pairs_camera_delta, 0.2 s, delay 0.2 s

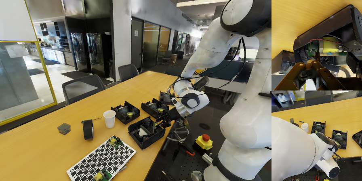R 152 229 762, -72 57 39, -16 41 -90, 49. Camera 603, 4 -91 -42

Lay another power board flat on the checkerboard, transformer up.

position x=-2 y=+7 z=+10 rotation rx=+0.2 ry=-0.3 rz=-0.3 grip=-1
